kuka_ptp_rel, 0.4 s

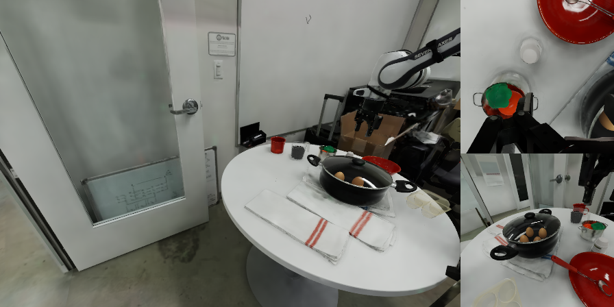R joints -44 46 23 -89 -20 131 -70, 640 -284 200, 1 2 -100, -82 57 0, 72. Camera 338 711 516, 72 -52 -46, -58 -81 1

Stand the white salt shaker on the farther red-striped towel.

PTP_REL {A1 1.22, A2 4.55, A3 -1.82, A4 4.90, A5 -0.11, A6 0.24, A7 2.97}
GRIP(72.4)
